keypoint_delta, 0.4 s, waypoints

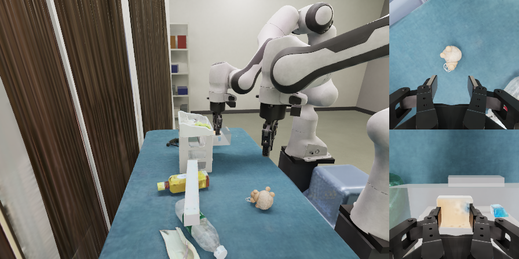R 111 359 971, 0 100 0, 8 0 -100, 38. L 238 286 601, 0 100 0, -49 0 -87, 45. Camera 521, 0 34 94, 100 1 0

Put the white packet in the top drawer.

R501497500499501517502501483 L500500500502500504498500496
